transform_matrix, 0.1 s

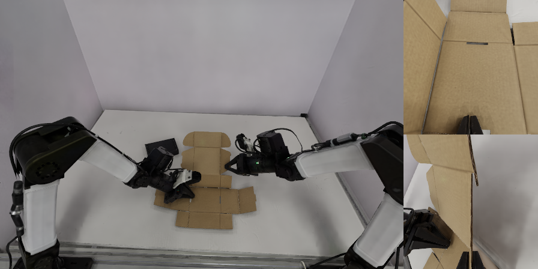R 320 -91 97, 36 75 -55, 40 -66 -63, 1. L 251 40 15, 3 -77 -64, -100 -3 0, 0. Camera -172 1 675, 75 1 -66, 2 -100 1
right matrix: 0.840 0.402 0.363 0.320 -0.008 -0.661 0.751 -0.091 0.542 -0.634 -0.552 0.097; gripper: 0.001
left matrix: 0.015 -1.000 0.025 0.251 -0.641 -0.029 -0.767 0.040 0.768 -0.004 -0.641 0.015; gripper: 0.000

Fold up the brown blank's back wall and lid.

right matrix: 0.846 0.419 0.331 0.311 0.018 -0.642 0.767 -0.088 0.533 -0.642 -0.551 0.094; gripper: 0.000
left matrix: 0.030 -0.999 0.027 0.251 -0.656 -0.040 -0.753 0.043 0.754 0.005 -0.657 0.013
